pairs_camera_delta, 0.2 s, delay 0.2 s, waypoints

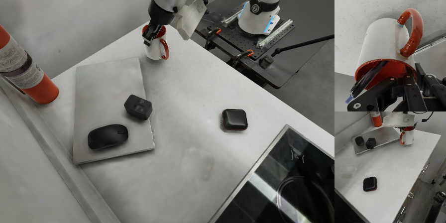R -61 -237 606, -37 28 89, -41 81 -43, 7. Camera 530, 0 -47 -88

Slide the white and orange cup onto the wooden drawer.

position x=+29 y=-39 z=+10 rotation rx=+0.3 ry=-6.9 rz=-9.6 grip=-7
